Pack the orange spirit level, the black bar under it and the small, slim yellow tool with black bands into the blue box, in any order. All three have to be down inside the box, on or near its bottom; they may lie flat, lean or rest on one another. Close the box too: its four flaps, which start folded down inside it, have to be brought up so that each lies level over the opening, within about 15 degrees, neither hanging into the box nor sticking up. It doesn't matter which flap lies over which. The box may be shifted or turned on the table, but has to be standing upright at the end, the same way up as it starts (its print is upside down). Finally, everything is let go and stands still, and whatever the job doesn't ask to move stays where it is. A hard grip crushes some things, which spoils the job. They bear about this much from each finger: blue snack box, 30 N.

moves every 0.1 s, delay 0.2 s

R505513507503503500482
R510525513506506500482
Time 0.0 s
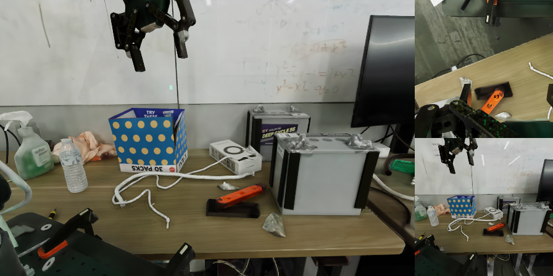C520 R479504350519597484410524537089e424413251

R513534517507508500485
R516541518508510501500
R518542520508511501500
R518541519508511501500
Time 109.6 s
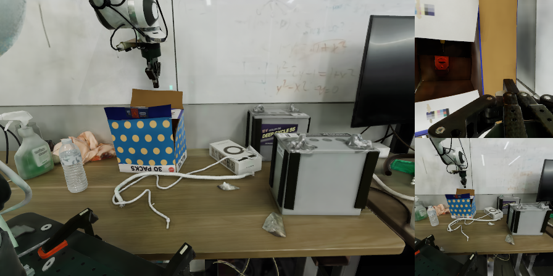C520 R447525488501596527511473596000e444446351

R504496532508502497500
R504504530504502497500
R504513531503502497500
R504526524501502497500
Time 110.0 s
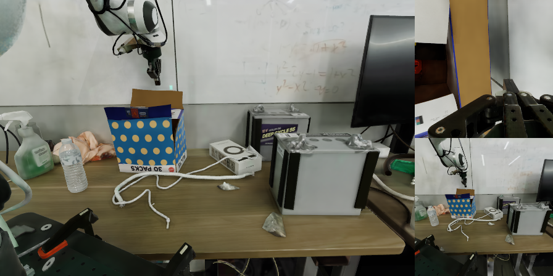C520 R448523494502593537510463592000e444446351

R503534518500502498500
R503529510500502498500
R502521504501502498500
R502510492501502498500
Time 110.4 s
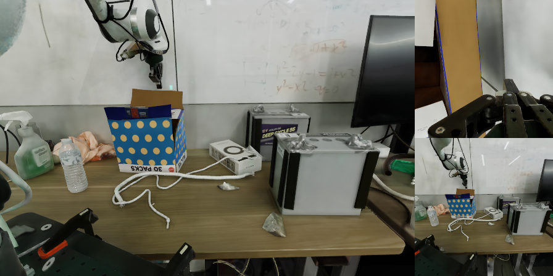C520 R448530497502593537510463592000e444451354

R502503480501502498500
R502500470496502498500
R501497463491502498500
R501494460488502499500
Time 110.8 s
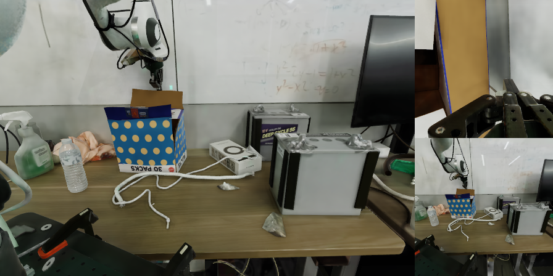C520 R448534496502592539510461592000e444451353

R500495458485502499500
R500500453481502500500
R499505448478502500500
R498513448477501501500
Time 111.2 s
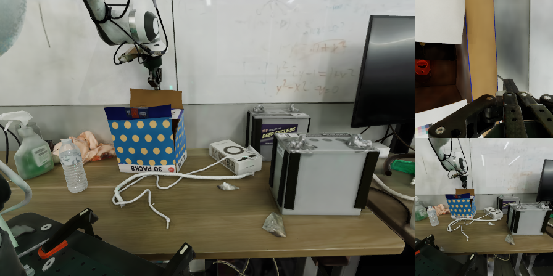C520 R448533486502596528510472595000e444445350

R497520450478501501500
R497527458482501502500
R497532466485501502500
R498529474490501502500
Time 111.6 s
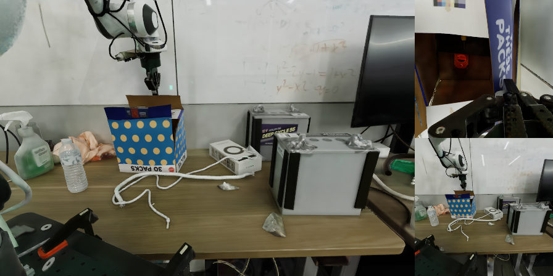C520 R447537473502600508510491599000e444444349

R499525481493501501500
R499516481496501501500
R498509481497501501500
R498494475
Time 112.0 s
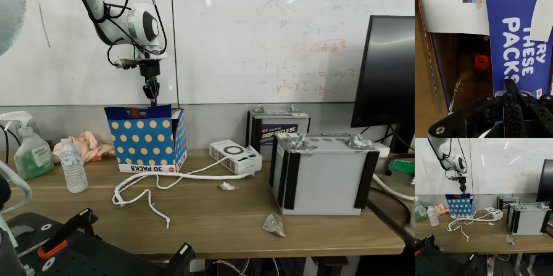C520 R447545466501600501511499599000e444443349

R498480469
R493478471
R487481475
R488476472
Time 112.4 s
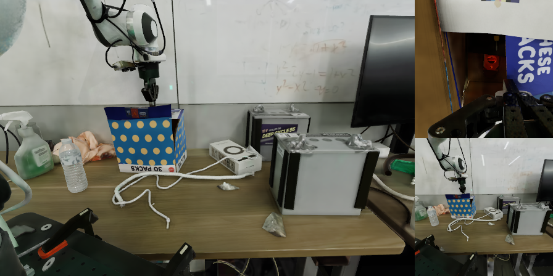C520 R446544461501600499510501599000e444439346

R492469469
R496467461
R499467454
R499476461
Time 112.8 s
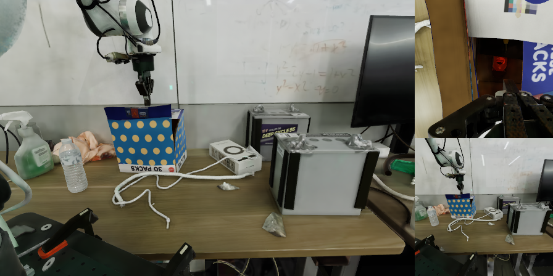C520 R443537454500600499509501600000e443431340

R499486457
R499494455501503500500
R499503450501503500500
R498507447500503500500
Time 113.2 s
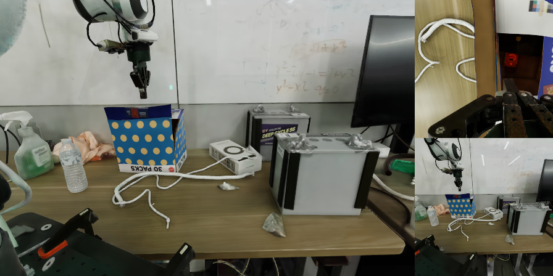C520 R443531443500600499509501600000e443423330

R498514453500503500500
R499519460501503500500
R499524476501503500500
R499527488501503500500
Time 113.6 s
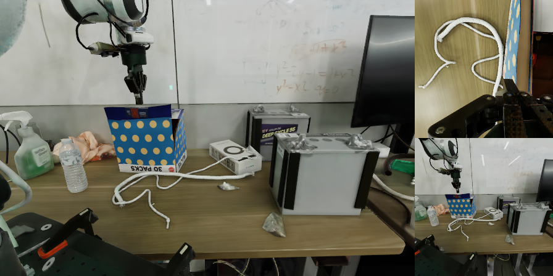C520 R443535430500600499509501600000e443418323

R500518508501503500500
R500508525501503500500
R500497541500503500500
R500489552500503500500
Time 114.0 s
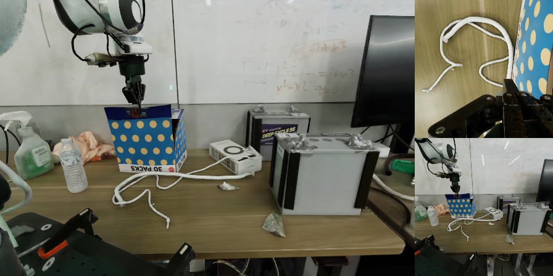C520 R442541427500600499509501600000e443418323

R500491543499503500500
R500494544498503500500
R501497546497503500500
R501506550497503500500
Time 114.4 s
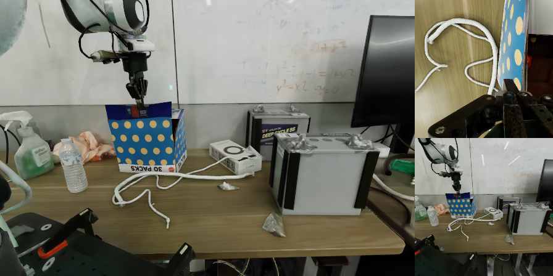C520 R442538438500600502509498600000e443421328

R501515552497503500500
R501528546497503500500
R501536539497503500500
R501533529497503500500
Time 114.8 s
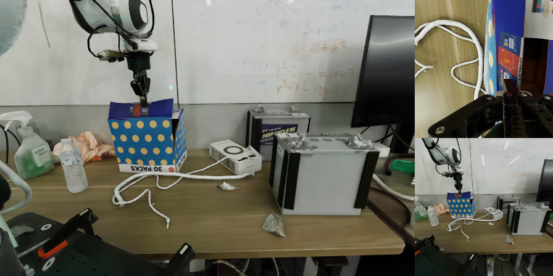C520 R443539449500600502509498600000e443427335

R501525522497503500500
R502514518498503500500
R502505516498503500500
R502483512498503500500
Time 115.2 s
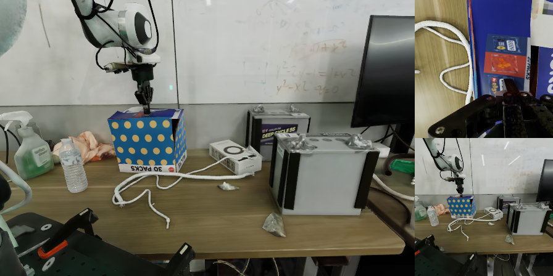C520 R443548455500600501509499600000e443434342

R502464509498503500500
R502443506498503500540
R502427503498503500540
R502421500497503500540
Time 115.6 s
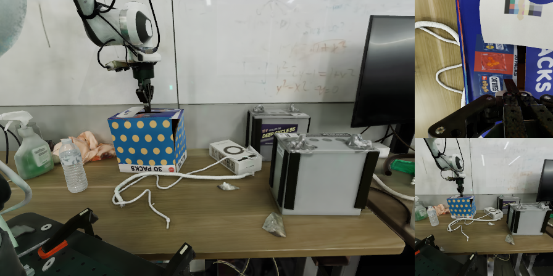C520 R443542458500600502509498600003e443434342

R501422498497503500540
R501447498497503500540
R500472498497502500540
R500492498497502500540
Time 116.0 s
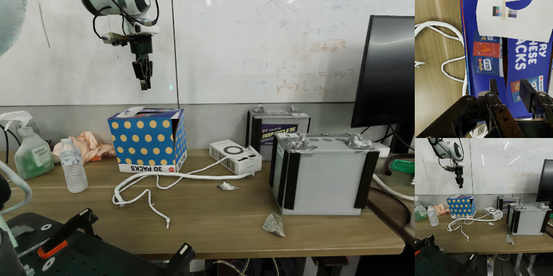C520 R443519458500600502509498600042e443430338

R500501499497502500537
R500502499497502500527
R500502499497502500517
R500502501498502500507
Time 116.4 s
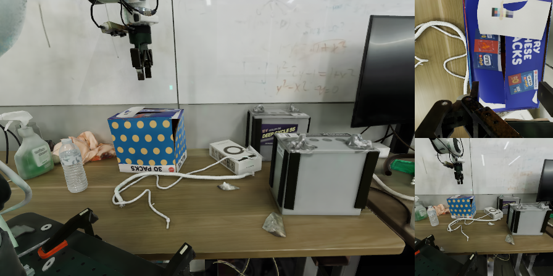C520 R443517457500600501509499600081e443429337

R500501503
R500500504
R500499503
R500499502
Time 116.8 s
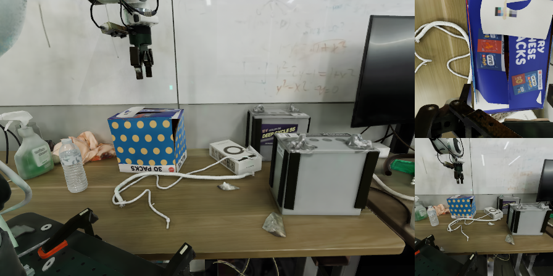C520 R443517457500600499511501599089e443429338

hold
hold
hold
hold
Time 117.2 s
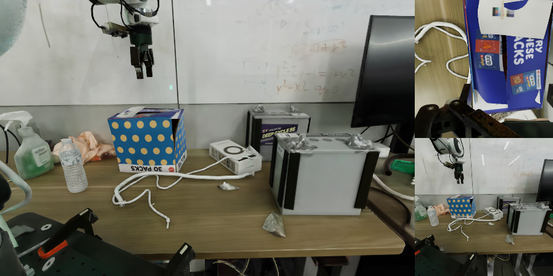C520 R443517458500600499511501599089e443430339

hold
hold
hold
hold
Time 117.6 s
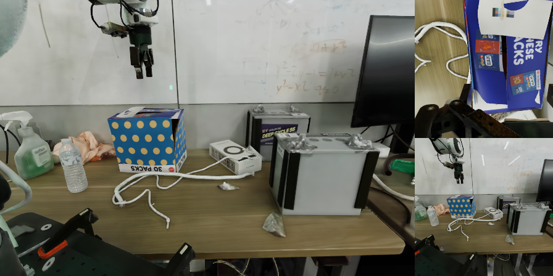C520 R443517458500600499511501599089e443430339

hold
hold
hold
hold
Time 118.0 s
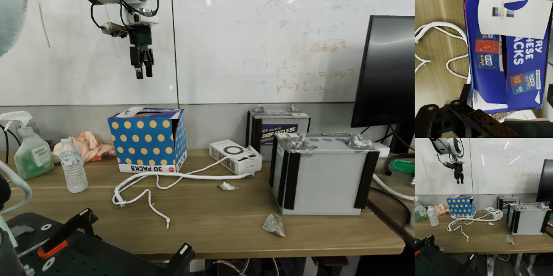C520 R443517458500600499511501599089e443430339

hold
hold
hold
hold
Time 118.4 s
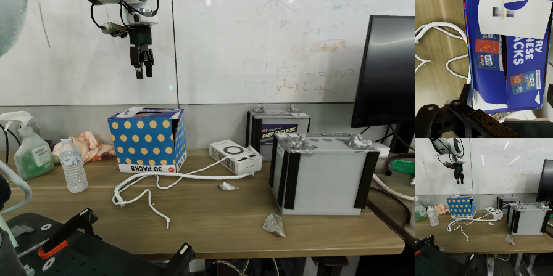C520 R443517458500600499511501599089e443430339

hold
hold
hold
hold
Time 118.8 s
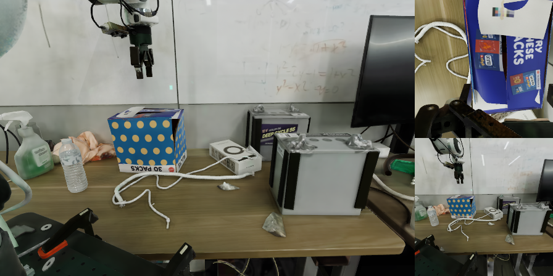C520 R443517458500600499511501599089e443430339

done
